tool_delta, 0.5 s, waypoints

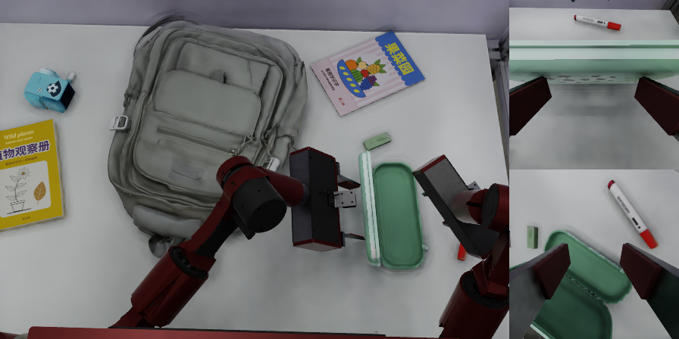R 328 868 253, 12 95 28, 54 18 -82, 55. L 177 891 248, 71 71 1, 1 1 -100, 92. Camera 969, 0 94 35, 100 0 0

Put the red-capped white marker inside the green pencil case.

R546550533491489435501 L500500500500500500499
